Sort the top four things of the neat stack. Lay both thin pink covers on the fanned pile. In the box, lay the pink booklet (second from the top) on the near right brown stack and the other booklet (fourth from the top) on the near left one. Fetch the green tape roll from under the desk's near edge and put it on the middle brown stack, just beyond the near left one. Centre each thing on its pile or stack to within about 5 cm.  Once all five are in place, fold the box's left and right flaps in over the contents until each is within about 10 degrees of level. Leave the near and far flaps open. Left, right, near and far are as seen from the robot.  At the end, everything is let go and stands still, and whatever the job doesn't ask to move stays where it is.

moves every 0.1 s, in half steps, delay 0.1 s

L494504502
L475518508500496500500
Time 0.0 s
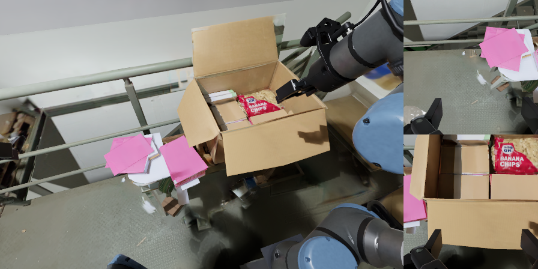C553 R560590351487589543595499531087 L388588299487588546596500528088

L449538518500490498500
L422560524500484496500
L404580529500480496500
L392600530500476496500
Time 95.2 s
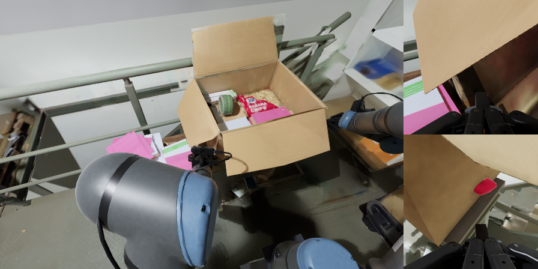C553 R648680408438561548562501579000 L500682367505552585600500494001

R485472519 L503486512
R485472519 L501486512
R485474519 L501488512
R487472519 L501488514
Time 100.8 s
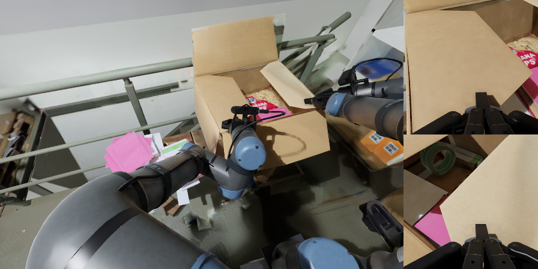C553 R610640402438561549561499579000 L533642379505552586600500494001

R502498498
hold
R502480494498500500500 L502468496
R503462492496502502500 L503436492
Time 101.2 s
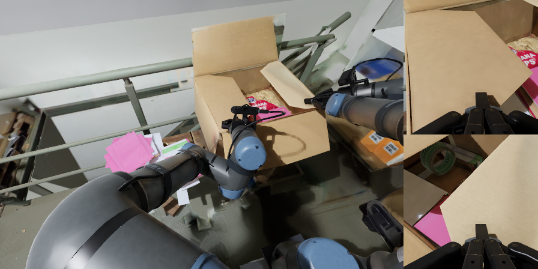C553 R610640402438562548561500579000 L533642379505552585600500494001

R518424477498502500520 L500402470500500500520
R533402464500500500520 L495394452500500500520
R546390445502500500540 L493394427500500500540
R549396435500500500538 L496400419500500500537
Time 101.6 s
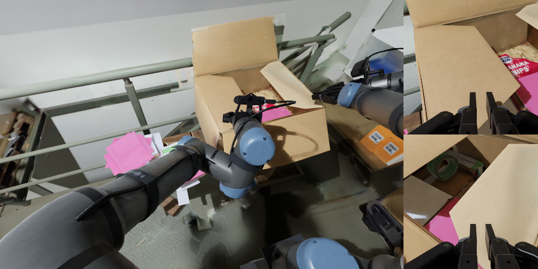C553 R615625396438562547561501579020 L532623371505552585600500494021

R533436454500500500530 L500438442500500500530
R515470481502500498520 L500474476500500500521
R500498500502500500507 L500502500500500500510
hold
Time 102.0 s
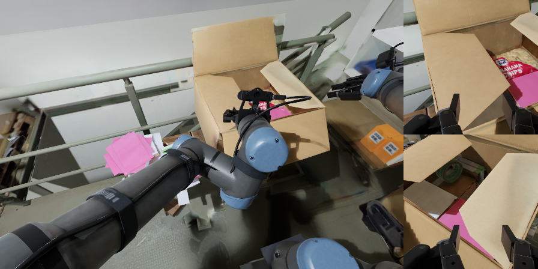C553 R619617391438562548562501579050 L532615364505552585600500494050

hold
hold
hold
hold
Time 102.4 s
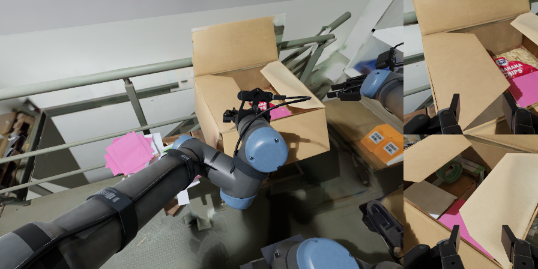C553 R619617391438562548562501579050 L532615364505552585600500494050

hold
hold
hold
hold
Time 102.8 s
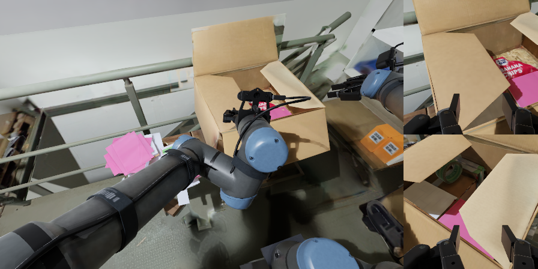C553 R619617391438562548562501579050 L532615364505552585600500494050

hold
hold
hold
hold
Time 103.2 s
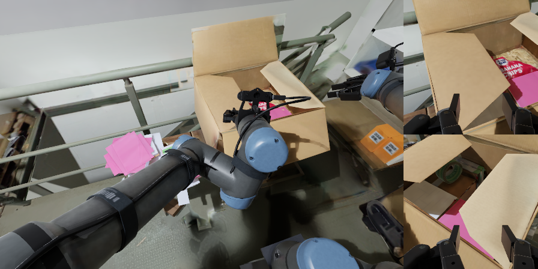C553 R619617391438562548562501579050 L532615364505552585600500494050

hold
hold
hold
hold
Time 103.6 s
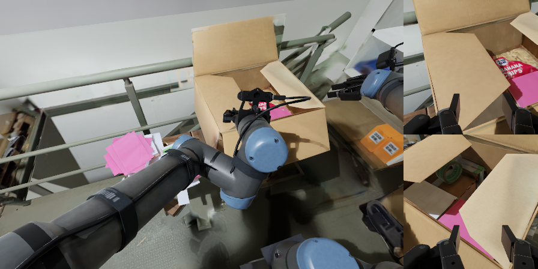C553 R619617391438562548562501579050 L532615364505552585600500494050

done
